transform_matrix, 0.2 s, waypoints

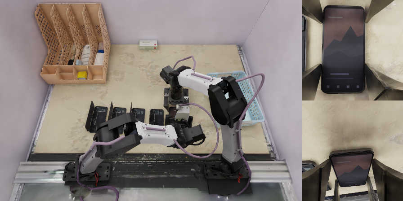R 301 -106 17, 2 -10 -99, -9 -99 10, 69. L 213 -100 19, 79 -5 -61, -6 -100 0, 70. Camera -111 33 859, 48 -1 -88, -2 -100 1
right matrix: 0.996 -0.085 0.018 0.301 -0.083 -0.991 -0.103 -0.106 0.026 0.101 -0.995 0.017; gripper: 0.069
left matrix: 0.607 -0.062 0.792 0.213 -0.036 -0.998 -0.050 -0.100 0.794 0.001 -0.608 0.019; gripper: 0.070

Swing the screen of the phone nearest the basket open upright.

right matrix: 0.994 -0.092 0.057 0.300 -0.075 -0.967 -0.244 -0.111 0.077 0.239 -0.968 0.017; gripper: 0.064
left matrix: 0.669 -0.098 0.737 0.200 -0.116 -0.993 -0.027 -0.088 0.734 -0.068 -0.676 -0.005; gripper: 0.028
